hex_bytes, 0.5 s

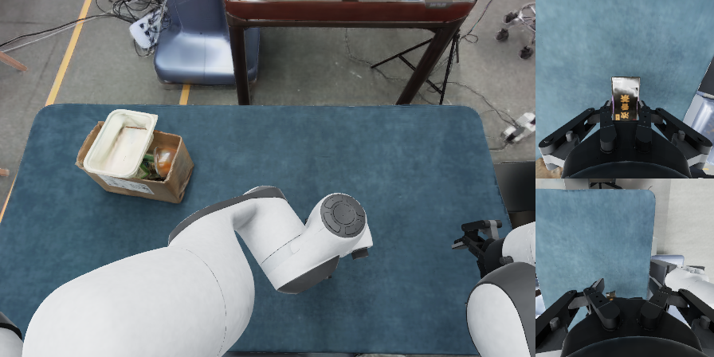R 329 546 60, 1 100 1, 2 1 -100, 85. L 111 775 133, 0 100 0, 19 0 -98, 43. Camera 867, 0 92 39, 100 0 0

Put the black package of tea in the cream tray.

8008008008008008000035B361B5EB7FF7F1635F7C
